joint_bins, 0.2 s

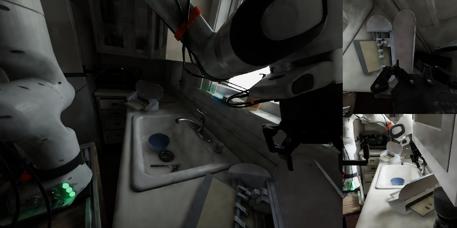R joints -16 2 -28 -120 -17 147 129, 458 -476 282, 18 -43 -88, 29 -83 47, 65. Camera 120 -421 441, 56 71 -42, 81 -58 11

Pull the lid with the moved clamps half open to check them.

121 147 130 140 143 133 116 190
